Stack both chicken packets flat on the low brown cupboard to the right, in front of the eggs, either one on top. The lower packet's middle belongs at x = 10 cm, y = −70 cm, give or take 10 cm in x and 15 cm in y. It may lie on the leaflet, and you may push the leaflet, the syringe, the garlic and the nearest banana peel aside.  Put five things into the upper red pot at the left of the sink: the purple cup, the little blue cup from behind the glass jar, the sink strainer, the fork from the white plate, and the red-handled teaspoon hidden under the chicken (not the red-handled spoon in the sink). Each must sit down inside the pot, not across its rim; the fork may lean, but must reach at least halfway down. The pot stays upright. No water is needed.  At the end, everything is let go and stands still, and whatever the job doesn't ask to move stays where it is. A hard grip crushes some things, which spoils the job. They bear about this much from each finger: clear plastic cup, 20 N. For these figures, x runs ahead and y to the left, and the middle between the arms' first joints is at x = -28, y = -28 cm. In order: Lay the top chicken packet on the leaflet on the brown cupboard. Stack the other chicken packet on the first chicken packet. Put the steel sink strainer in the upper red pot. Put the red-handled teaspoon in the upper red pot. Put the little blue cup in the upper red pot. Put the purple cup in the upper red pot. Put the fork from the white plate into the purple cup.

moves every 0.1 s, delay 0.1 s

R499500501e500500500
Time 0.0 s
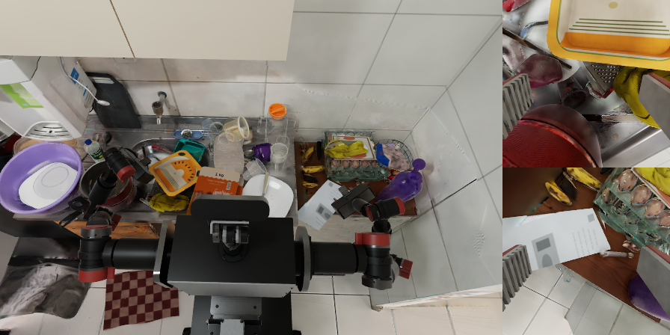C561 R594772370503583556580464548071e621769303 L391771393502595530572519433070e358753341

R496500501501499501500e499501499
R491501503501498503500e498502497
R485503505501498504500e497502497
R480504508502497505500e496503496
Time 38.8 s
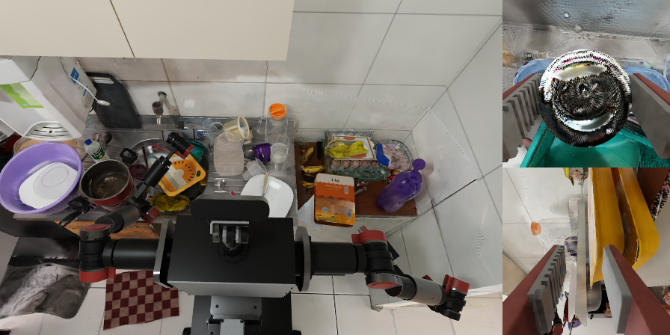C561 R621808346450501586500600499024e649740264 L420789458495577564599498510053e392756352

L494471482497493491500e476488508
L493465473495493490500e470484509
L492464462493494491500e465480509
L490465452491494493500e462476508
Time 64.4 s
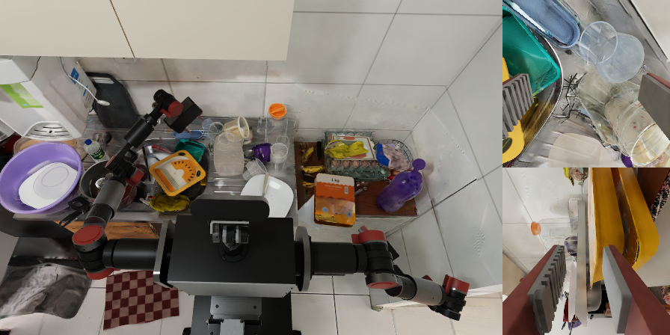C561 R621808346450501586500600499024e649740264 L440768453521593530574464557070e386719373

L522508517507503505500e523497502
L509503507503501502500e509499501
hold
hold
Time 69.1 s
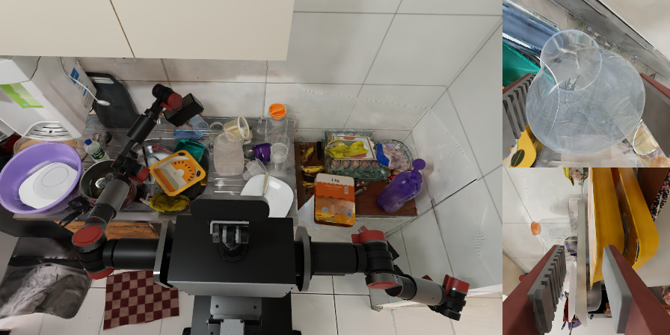C561 R621808346450501586500600499024e649740264 L437760453529592526585462537058e388717373

L461441447502528496500e451488490
L463449448504527498500e457489488
L468462456504522500500e467490489
L479477472503513501500e480494493
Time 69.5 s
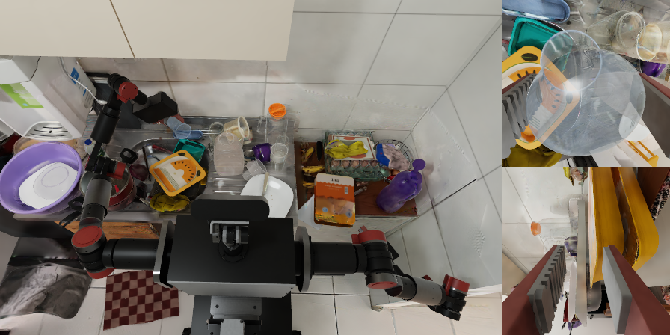C561 R621808346450501586500600499024e649740264 L422738432542590514591458500058e369713370

L492491489501505500500e492497497
L499499498
hold
hold
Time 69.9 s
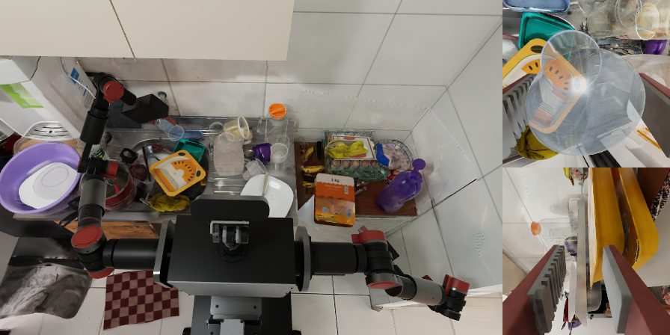C561 R621808346450501586500600499024e649740264 L418734427543590512590458492058e364711368

hold
L491502496500501501500e495501497
L467508485499504504500e480503490
L437515468497508507500e463504479
L415518452495511509500e450504467
L404516437493514511500e444500457
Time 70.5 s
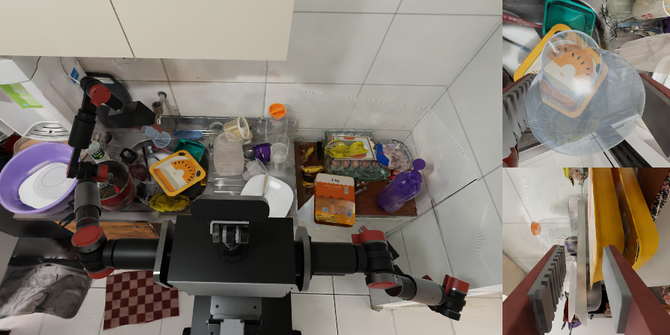C561 R621808346450501586500600499024e649740264 L400737418537593507592464484058e354712362

L403510426492516512500e445495451
L411502422491516511500e451490449
L425496426491515510500e461487452
L445492440493512508500e472487461
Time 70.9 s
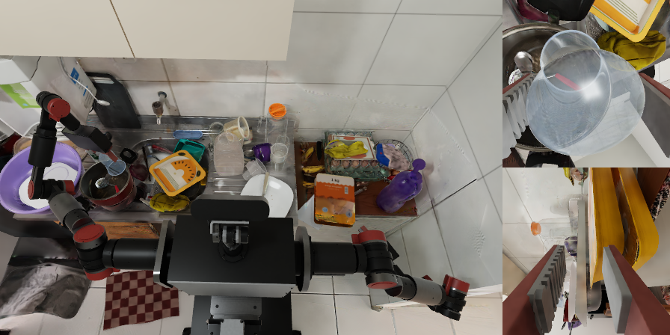C561 R621808346450501586500600499024e649740264 L361740388521597489591477465058e333710344

L468494462495507505500e484491476
L488498486498502502500e494496491
L498499497
hold
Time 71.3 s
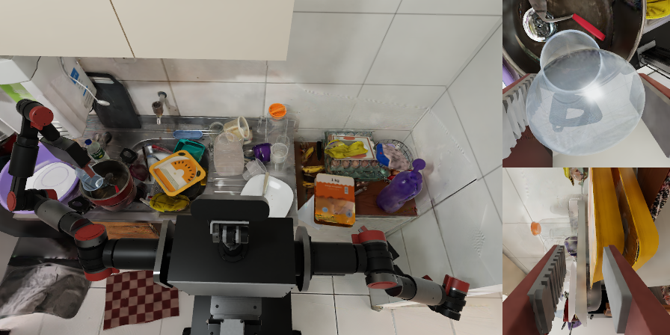C561 R621808346450501586500600499024e649740264 L349738375513597482589480458058e326706335

hold
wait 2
L500506500
L500511500
L499513499
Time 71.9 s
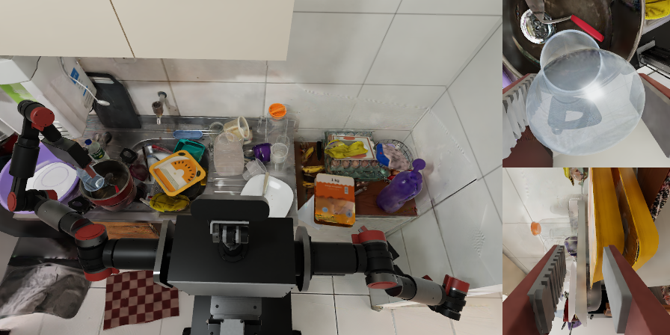C561 R621808346450501586500600499024e649740264 L350740375514597482588480458058e326707334

L499513499
L499513498
L499513498
L499513499
